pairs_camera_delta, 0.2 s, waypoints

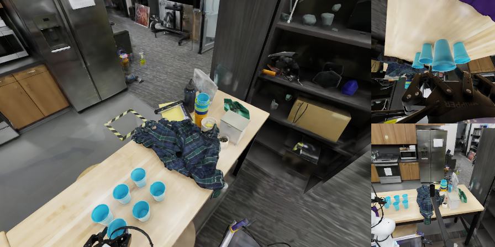R -259 399 646, -2 -6 100, -100 0 -2, 73. Camera 904, 1 -68 -73

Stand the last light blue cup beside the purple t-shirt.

position x=+2 y=+28 z=+23 rotation rx=-1.5 ry=-0.4 rz=-0.4 grip=-13
